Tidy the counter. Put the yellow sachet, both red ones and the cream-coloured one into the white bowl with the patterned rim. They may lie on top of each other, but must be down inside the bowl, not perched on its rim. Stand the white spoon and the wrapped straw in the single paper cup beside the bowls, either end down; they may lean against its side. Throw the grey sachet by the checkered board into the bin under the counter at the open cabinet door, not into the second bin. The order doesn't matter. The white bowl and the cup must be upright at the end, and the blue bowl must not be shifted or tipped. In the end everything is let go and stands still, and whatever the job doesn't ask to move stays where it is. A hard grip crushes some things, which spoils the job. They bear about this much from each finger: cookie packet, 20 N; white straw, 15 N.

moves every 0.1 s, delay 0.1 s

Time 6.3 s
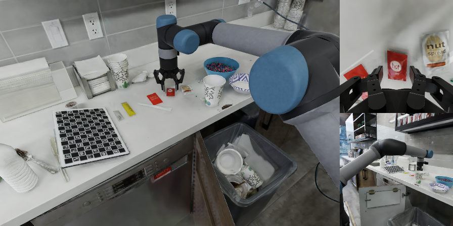C541 R497628440500600500600500495048

R502508501
R502507501
R502507501
R502507501
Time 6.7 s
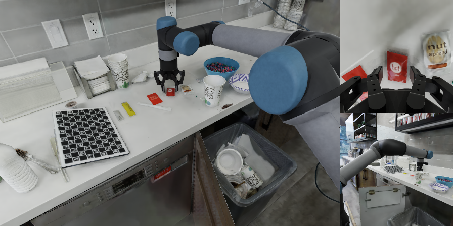C541 R497629440500600500600500495048

R502506501
R502506501
R502505501
R502506501
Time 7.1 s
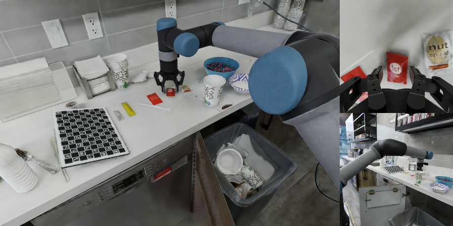C541 R497630440500600500600500495048

R502506501
R502506501
R502506501
R502505501
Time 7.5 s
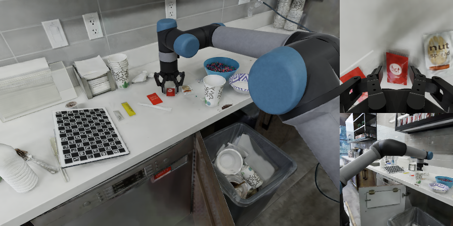C541 R497631440500600500600500495048

R502505501
R502504501
R502504501
R502503501
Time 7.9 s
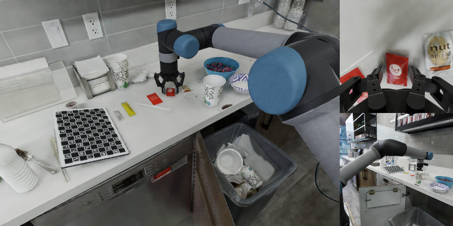C541 R497632440500600500600500495048

R502503501
R502503501
R502503501
R502503501
R502503501
R502503501
R502503500
R502503501
R502503501
R502503501
R502503500
R502503501
R502500501
R502496501
R502496500
R501497500
R501497501500500500487
R501497501500500500487
R501497501500500500487
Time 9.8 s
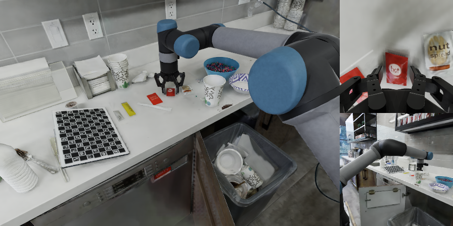C541 R497632440500600500600500495048

R501498501
R500497501
R500495500
R500495501
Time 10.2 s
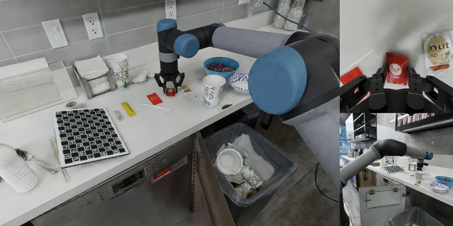C541 R497631440500600499600500495035

R500496501
R500496500
R500495500
R500490500
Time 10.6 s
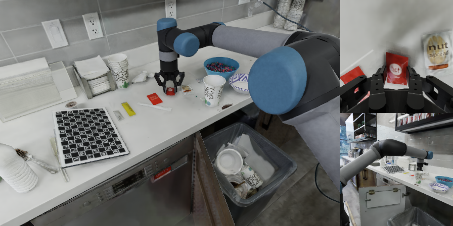C541 R497630440500600499600500495035

R500484500
R500479501
R500475501
R500476501
